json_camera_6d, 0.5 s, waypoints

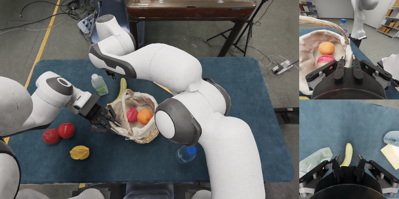R -154 -124 898, 4 55 83, 99 -13 4, 60. L -145 119 706, 75 60 28, -44 77 -46, 21. Camera 854, -2 -41 -91
{"right": {"position": [-0.154, -0.124, 0.898], "rotation": [-0.132, -0.823, 0.553, 0.990, -0.134, 0.036], "gripper": 0.060}, "left": {"position": [-0.145, 0.119, 0.706], "rotation": [0.495, -0.220, -0.841, -0.441, 0.770, -0.461], "gripper": 0.021}}

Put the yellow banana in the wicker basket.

{"right": {"position": [-0.153, -0.126, 0.899], "rotation": [-0.126, -0.823, 0.555, 0.991, -0.129, 0.033], "gripper": 0.060}, "left": {"position": [-0.146, 0.119, 0.707], "rotation": [0.498, -0.220, -0.839, -0.441, 0.769, -0.463], "gripper": 0.000}}
